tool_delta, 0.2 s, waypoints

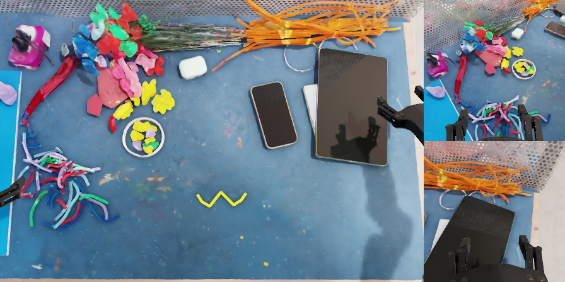R 371 883 279, -23 55 80, 96 0 28, 72. L -362 799 119, 41 58 70, 86 0 -51, 72. Camera 1018, 0 98 21, 100 0 0

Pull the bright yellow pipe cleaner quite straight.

R494481495512498491500 L499529541489498507500
